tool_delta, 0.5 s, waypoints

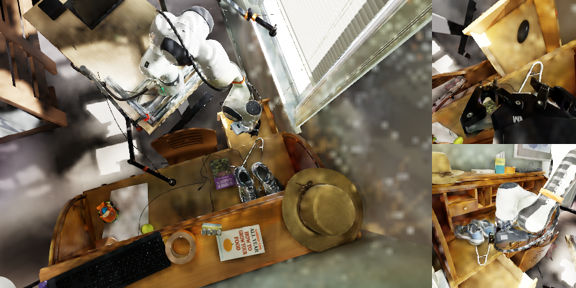R 152 1373 317, -2 99 -10, 97 0 -25, 88. Camera 1642, 0 98 18, 100 0 0

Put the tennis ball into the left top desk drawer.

R350380371497492478501
